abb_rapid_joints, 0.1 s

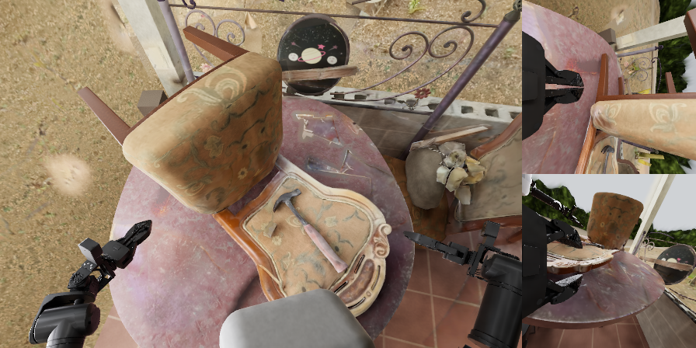R joints -5 -37 -30 -76 -10 74 94, 379 -426 104, 51 79 -32, 15 -46 -88, 65. L joints 45 43 37 -107 44 9 -34, 399 472 142, 85 -35 -38, -38 -92 0, 0. Camera 158 11 960, 47 7 -88, 3 -100 -6
T_ROB_R: MoveAbsJ [-5.1,-36.7,-30.0,-76.0,-9.7,73.6,94.4], vmax, fine, tool0;
T_ROB_R: g_MoveTo 64.8;
T_ROB_L: MoveAbsJ [44.6,43.5,36.9,-106.8,43.6,8.7,-34.1], vmax, fine, tool0;
T_ROB_L: g_MoveTo 0.0;

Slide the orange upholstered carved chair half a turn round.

T_ROB_R: MoveAbsJ [-4.9,-37.5,-28.5,-73.3,-14.4,71.5,91.3], vmax, fine, tool0;
T_ROB_R: g_MoveTo 65.9;
